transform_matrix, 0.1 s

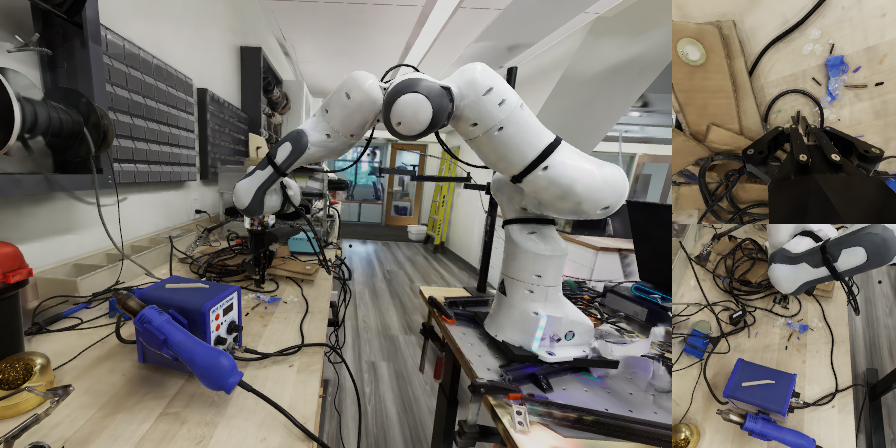R 657 -202 24, 0 1 -100, 32 95 1, 14. Camera 417 566 361, 2 -98 -19, -100 -3 5
matrix: -0.947 0.320 -0.003 0.657 0.320 0.947 0.011 -0.202 0.006 0.010 -1.000 0.024; gripper: 0.014

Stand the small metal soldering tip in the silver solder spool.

matrix: -0.948 0.318 0.003 0.662 0.318 0.948 0.006 -0.204 -0.001 0.007 -1.000 0.021
